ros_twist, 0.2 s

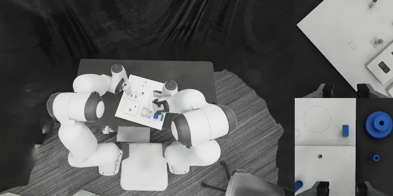R 374 -175 93, 0 -1 -100, -30 -95 0, 32. L 498 148 79, 0 0 -100, -86 -51 0, 28. Camera 39 -43 1177, 31 1 -95, -2 -100 -1

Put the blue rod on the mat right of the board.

right_twist: {linear: {x: -0.013, y: 0.210, z: 0.010}, angular: {x: 0.00, y: -0.02, z: 0.00}}
right_gripper: {position: 0.032}
left_twist: {linear: {x: 0.000, y: 0.000, z: 0.000}, angular: {x: 0.00, y: 0.00, z: 0.00}}
left_gripper: {position: 0.029}
